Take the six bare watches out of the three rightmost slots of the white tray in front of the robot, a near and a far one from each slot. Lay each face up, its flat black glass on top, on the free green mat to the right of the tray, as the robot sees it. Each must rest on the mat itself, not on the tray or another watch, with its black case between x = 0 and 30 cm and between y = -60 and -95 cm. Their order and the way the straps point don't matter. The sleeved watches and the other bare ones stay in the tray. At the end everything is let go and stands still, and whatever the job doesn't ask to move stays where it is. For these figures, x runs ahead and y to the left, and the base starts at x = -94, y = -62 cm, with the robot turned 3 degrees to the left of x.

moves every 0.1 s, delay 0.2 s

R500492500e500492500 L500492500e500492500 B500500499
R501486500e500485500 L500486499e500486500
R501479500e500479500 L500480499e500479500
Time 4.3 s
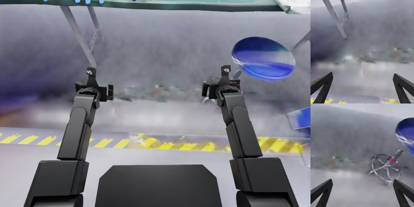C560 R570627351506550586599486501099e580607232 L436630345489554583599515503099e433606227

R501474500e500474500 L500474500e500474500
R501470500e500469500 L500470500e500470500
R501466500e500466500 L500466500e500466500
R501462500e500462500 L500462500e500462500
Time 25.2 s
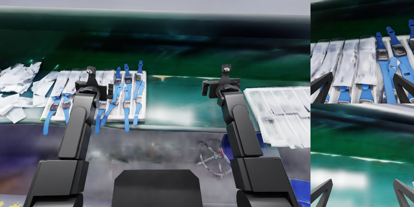C560 R570626351506550587599486501099e580607233 L436629345489554584599515503099e433607228

B521497500
B521497500
B520497500
B520497500
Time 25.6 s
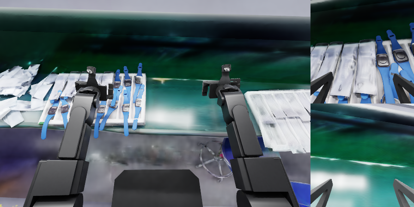C560 R570626351506550587599486501099e580607233 L436629345489554584599515503099e433607228

B520497500
B520497500
B521497500
B521496500
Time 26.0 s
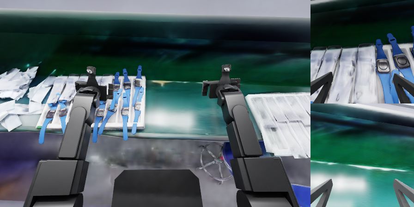C560 R570626351506550587599486501099e580607233 L436629345489554584599515503099e433607228

B521496500
B521497500
B520497500
B520497500
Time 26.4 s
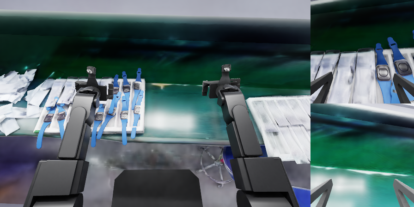C560 R570626351506550587599486501099e580607233 L436629345489554584599515503099e432607228

B520497500
B520497500
B521497500
B521497500
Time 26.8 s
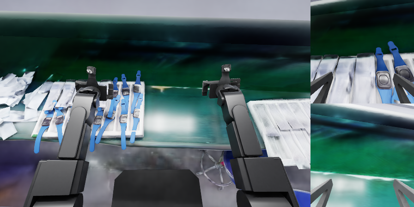C560 R570626351506550587599486501099e580607233 L436629345489554584599515503099e433607228

B521497500
B516497500
B510498500
B506498500
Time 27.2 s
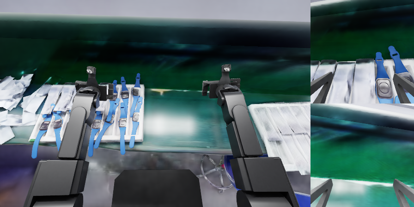C560 R570626351506550587599486501099e580607232 L436629345489554584599515503099e432607227

hold
hold
hold
hold
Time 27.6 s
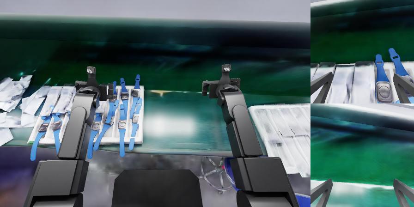C560 R570626351506550587599486501099e580607233 L436629345489554584599515503099e433607227

L506499490499500500460
L512499480498500499460
L524499462494501498460
L533497452490502497479
L541492445488503495495
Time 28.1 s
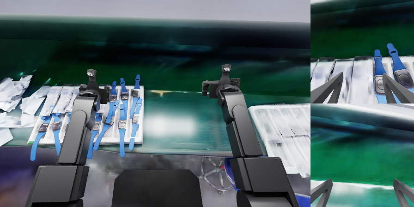C560 R570626351506550587599486501099e580607233 L439631337489560579599514503048e435607221

L542490443486503495500
L543490442485503494500
L543493442484503494500
L542496442487502495500
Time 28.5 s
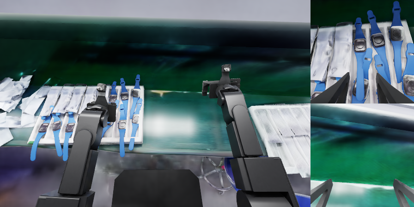C560 R570626351506550587599486501099e580607233 L455633312496578562600507497043e442608206

L542499442489502495500
L538509446493502496500
L532515455e508486460
L520521471e498491477
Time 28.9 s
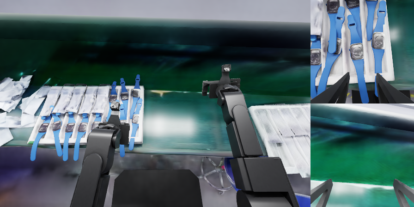C560 R570626351506550587599486501099e580607233 L471635290502588548600501494043e449606192

L511523486
L501516499
L498508499
L497502501
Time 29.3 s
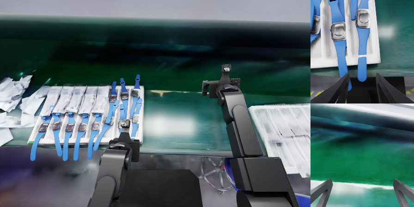C560 R570626351506550587599486501099e580607233 L477642281504588548600499494043e452603184

L497501502
L497501502
L498501501
L498500502
L499499502
L500499502
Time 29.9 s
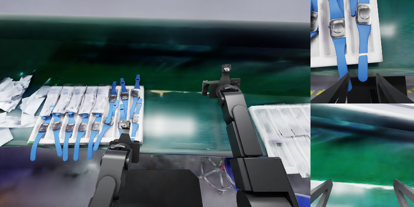C560 R570626351506550587599486501099e580607233 L477643281503588547600500494043e451603184

hold
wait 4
L501506502
L501513503
L501517501
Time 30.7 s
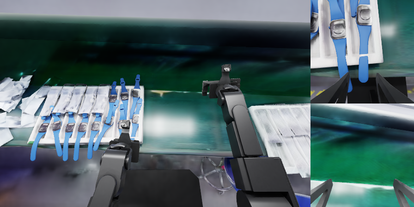C560 R570626351506550587599486501099e580607233 L476644282503588548600500494043e451603185

L500517499e491500505
L499513498e490500505
L500509499
R492499494499499504500 L501504499500501500460
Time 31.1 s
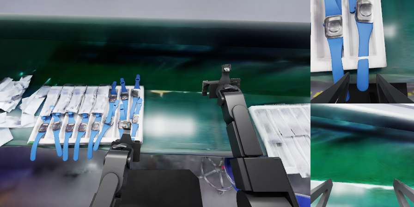C560 R570626351506550587599486501099e580607232 L476650283503588548600500494043e450604186

R485498488498498508500 L502502499500501499460
R475497480496496516500 L502500499500500499472
R470494476495495522500 L501499499499500500481
R469491475495494526500 L502488499499500500481e494499503
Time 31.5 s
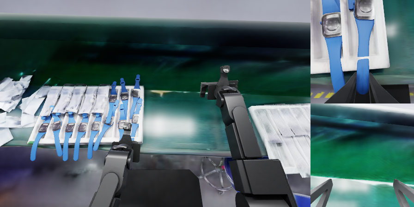C560 R563628346495555583600499506099e579608230 L476651283503588548600500494019e448604187

R467491474494493531500 L502476499500500500481e493499503
R470492475493493532473 L503464502501500486490
R471494476492493532472 L506456504501498471490
R471495477491493532486 L498455508501496466490
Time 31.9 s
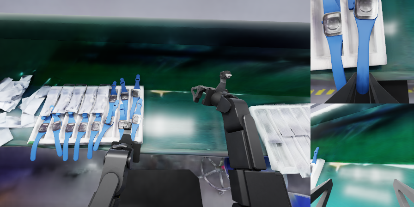C560 R548626335460555573588545514086e574609223 L480646281514589544599487493019e445604187

R471498477491493533500 L499459509501495462490
R469502478490493533500 L503469511500495462490
R468506477488492532500 L508475511499495460490
R463505478489492532500 L512487513497496460490
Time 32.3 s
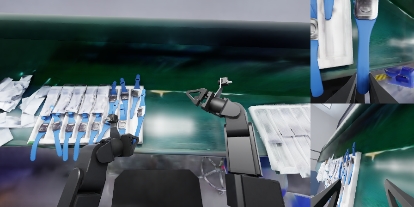C560 R535622326428535560553583515071e569610219 L485628284561565546574433496019e441603186

R461504480489493531500e488500495 L517495516496495460490
R460506486490494526500e490500500 L524499516495496463490
R459508490492493519500 L526503514495497467490
R466503500495496513500 L522504512496498478490
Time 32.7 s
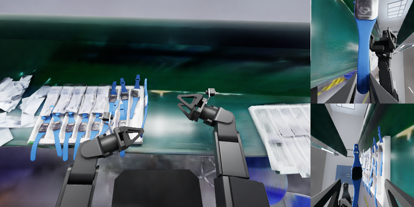C560 R520622319413508548511599505071e562610218 L493622290586520548523403499019e445604189

R473502506498498505500e498500512 L519506510496498488490e509504513
R488497508e508499511 L511500505499499494490e500501507
R498498503 L508500499
R505501502
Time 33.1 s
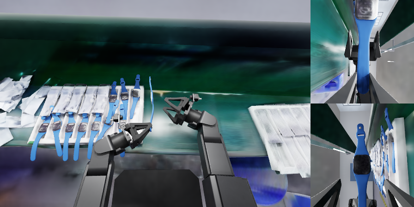C560 R508623318410499544498600500071e559611219 L500623294587501550499400503019e451606193

R505501501
R504500501
R503499502
R502498502
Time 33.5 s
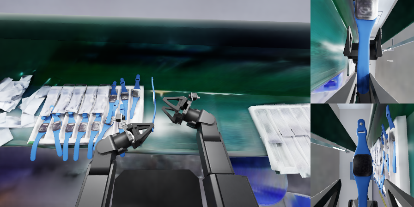C560 R509623318410500544499600500071e560611220 L500623294587501550499400503019e451607194

R501498501
hold
hold
hold
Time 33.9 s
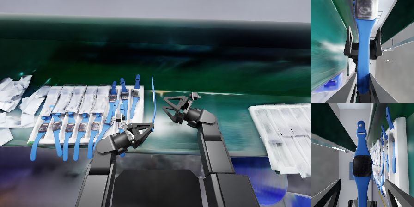C560 R509623319410499544499600500071e560611222 L500623294587501550500400503019e451607194

R490498507
R481497514
R471497516
R466496514e497499521 Le489499502
R472500508500498501489e504498516 Le487499503
R482503502500497499489
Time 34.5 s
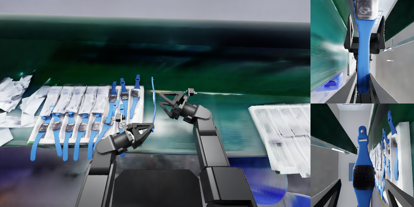C560 R502622325412498547499600501071e559611226 L500623294587502550500400503019e450607194

R494504502499500499460 L500498501
R496501500499499500460e510499505 L500498502
R496499499500499500460e510499504
R496498498501498499468
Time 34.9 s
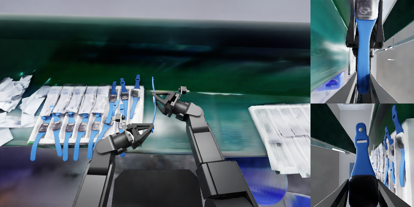C560 R498623326411499546499600499033e560610230 L500622294587501549500400502019e448606194

R496498498501499500468 L500501500499499500525
R496498498501499500468 L499500500499499500525
R508499498500499497490 L492499499500500503521e485497500
R521499499500500495490e524497499 L486497497500500506500e480495498
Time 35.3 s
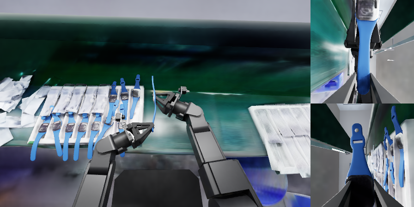C560 R498623326411499545499600500033e564610231 L500623294587501550500400503039e446606195

R540498499501501484490e540495495 L478497494500501515500
R552500497501501475490 L476493493501500522500
R554493496503501469490 L473492488501500528500
R553494495502500464490 L472492486502500533500
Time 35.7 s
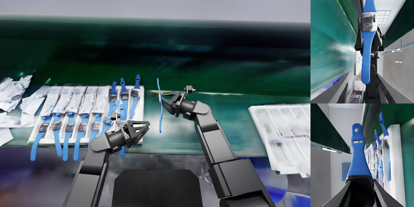C560 R511626326412519544521598498033e574608231 L493624294584520550519402506042e439605194

R549490495503499464490 L475489486503500534500
R546492496503499463490 L481488484502501534500
R543494496502499463490 L484490483501501533500
R543493499503498463490 L485491483501502532500
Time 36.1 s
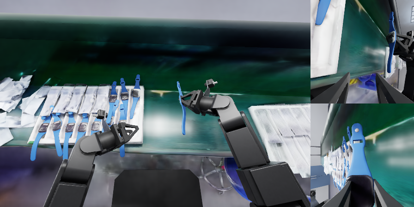C560 R534630324438564545570571496033e591603232 L480627289560562551567427511042e431602191

R545496500503498464490 L486498481500502532500
R547502498501499465490e525483513 L487503481499502532500
R551512496500499470490e523485504 L490512481498501530500
R553520496499499476490 L491519483498501529500e513502495
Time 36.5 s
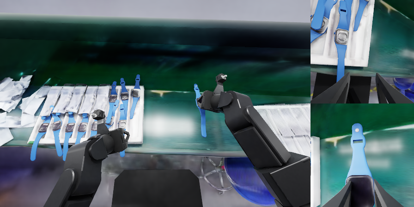C560 R555631324482587547598522497033e604597237 L470628283519585549595471514042e428601193

R551536496498501485490 L495532484497501518500
R540548494498501495490 L503542484495500505500
R523547490496501499490 L498536486495500503500
R514539490495502499490 L500527492497500500500
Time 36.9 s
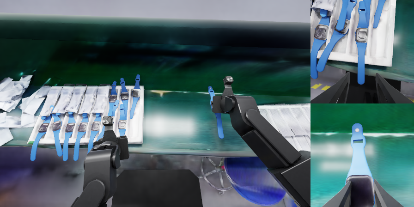C560 R571640326498586551600502500033e610593237 L467637280494586550599499513042e430602193

R506519497 L500513494
R500508498 L500507493
R497502499 L501502494
R497502499 L501502495
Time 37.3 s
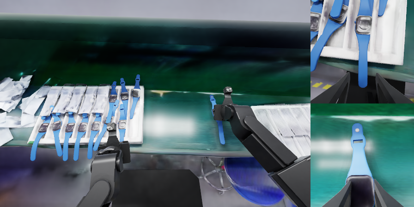C560 R575650323501588547600499498033e610593235 L467643279494587549599499513042e430602191

R497502499 L501502495
R498501499 L501502495
L501502496
hold
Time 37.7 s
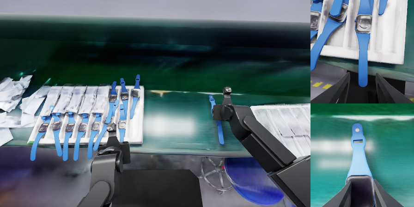C560 R574651323500588547600500498033e610593235 L467643278494588548599499513042e430602191

hold
hold
R503504502501502500490 L499507499
R505508503 L499515499
R503511500 L499520497
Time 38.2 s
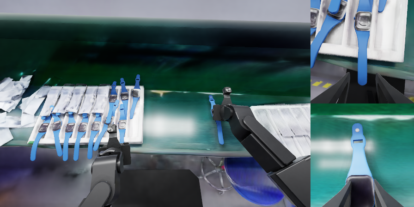C560 R575651324501588548600501498033e609593235 L467644278494587549599499513042e431602191

R503509500 L499519497
R501506500 L499514498
R500505499 L499510499
R500502500500501500525 L499505500499499500460
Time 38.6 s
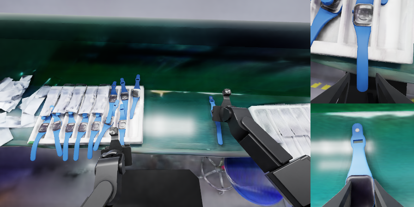C560 R576655324501588547600501496033e608594235 L467651278494587548599499513042e431602190

R500501500500501500525 L499502500499499500460
R500500500500500500522 L499499501500500500472
L499498502500500500481
R500489500 L499488502500500500481
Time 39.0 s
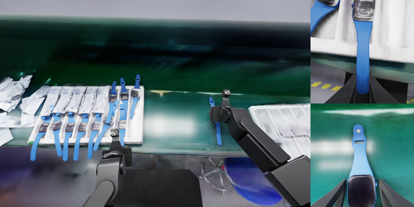C560 R575656324501588547600501496056e608594235 L467653277494588547599500513019e432602190

R500477500 L499477502500500500481
R490457501 L504463506503500491490
R484443501503499499500 L508452508505501482490
R465445500505497513500 L510450511506502473490
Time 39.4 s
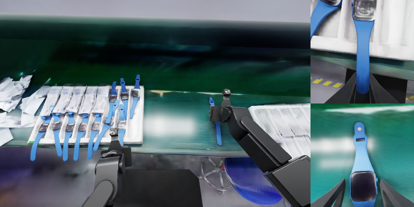C560 R574650322502590544600501494056e608594234 L469648277499590545599494515019e430601190

R450452499506496526500 L512454514506501466490
R454463497505498532516 L510462518506500467490
R450475492503498537516 L514471518505500466490
R457484491502500537508e472517471 L517481518504500465490
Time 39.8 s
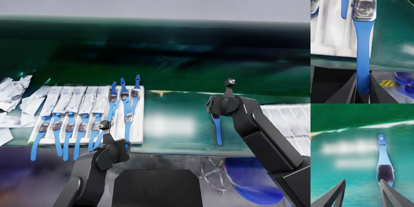C560 R557632321471584546594533498064e606596231 L478632281544576548583445511019e427599188

R460486493502500537500e469517473 L517491518502499465490
R461493494501500537500 L521498519501499465490e523510506
R463500494500500536500 L526499522501499465490
R461504494498500536500 L526502522500499469490
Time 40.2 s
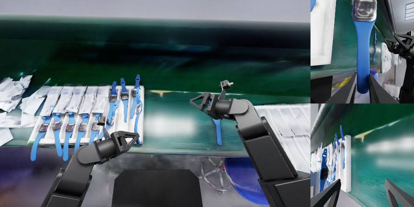C560 R537623318428552546560580503072e595602223 L488623286578536551540408504019e430600188

R458506495497500536500 L526505520500500475490
R457508499497499530500 L523505516499501484490
R457509502497499524500 L521504514499501492490
R466506507498499513500 L513498507501501496490
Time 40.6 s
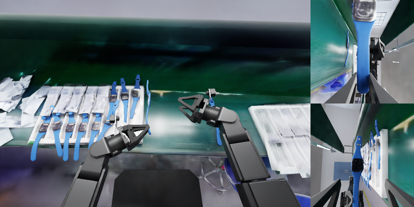C560 R520622316411509545511599502072e581607220 L497623294585504552504400503019e439605193

R472503511499499504500 L507496504
R486499507 L503496502
R493500502 L503496502
R497501499 L503495502
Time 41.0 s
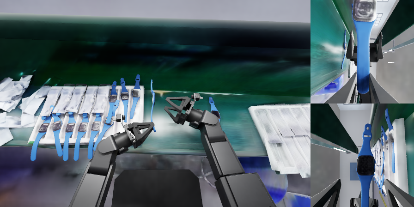C560 R510623319411498545498600500072e572609222 L500624295585502552500400503019e442606196

R497500499 L502496502
R497500499 L501497501
R497500499 L501498501
hold
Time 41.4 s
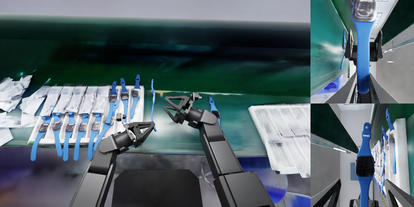C560 R510623319411499545498600500072e572610223 L501623296586501552500400502019e442606197

hold
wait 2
R490499508
R480499515499500499500
R472497517
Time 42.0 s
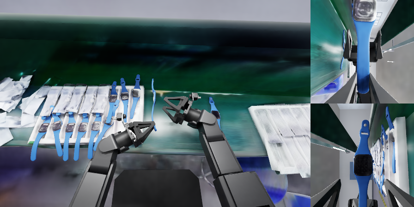C560 R509624319410500544500600500072e570610225 L501623296586501551500400502019e442606197

R471496515
R480501509499500501488
R487502506499500501488
R493502502499500500460e506498507
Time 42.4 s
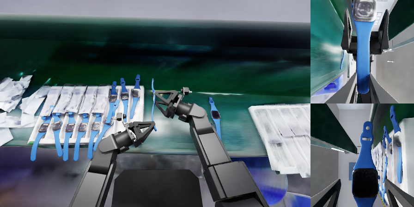C560 R498623325410500544500600500065e566610230 L501623296586501551500400502019e442606197

R496501501499499500460e509498507
R501500499500498500460
R503500500500500500462
R503500500500500500462 L498500500499500500525
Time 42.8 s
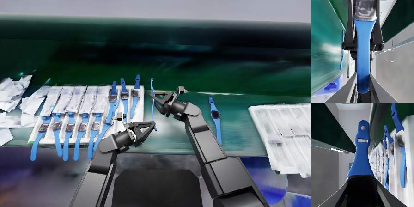C560 R496623326410500544500600499038e566610233 L501623296586500551500400501019e442606197

R503500499500500500462 L498500500499500500525
R513500498500500498490 L489498501500500503521
R522500497500500495490 L481497501500500506505
R536499494500501485490e534495490 L470495504501501515500
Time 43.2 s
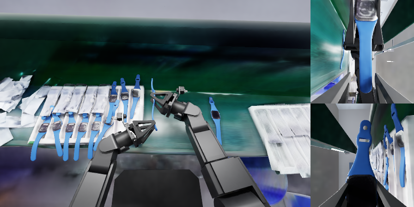C560 R497624326410501544501600498037e569609233 L501623296586502551500400503042e440606197

R542498490501501477490e541493485 L463495506501502524500
R545495484503499469490 L460491509502502530500
R542493485502500465490 L460488512503503534500
R538488485504499464490 L465484513503505535500
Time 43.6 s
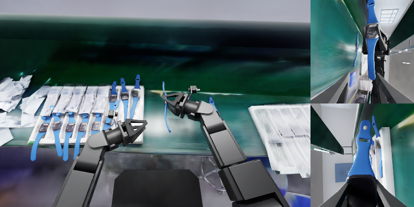C560 R514629324416533544534594495037e582607231 L488627297582532548532406509042e430604199

R535489486503498464490 L469486512502505536500
R533493484502497464490 L473488511502506535500
R533494486502497464490 L474491510501506535500
R534495489502497465490 L473495511500506534500
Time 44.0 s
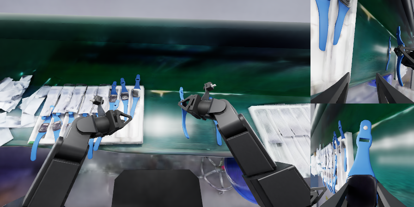C560 R533631318448573544580560495037e596601232 L472626302554572544577437509042e417600211

R534498489502497466490e520485517 L473498512500506533500
R538511484501498470490e518487505 L467506513499505533500
R540521482500499475490 L464514513497504532500
R537533485499500484490 L466529511497502519500
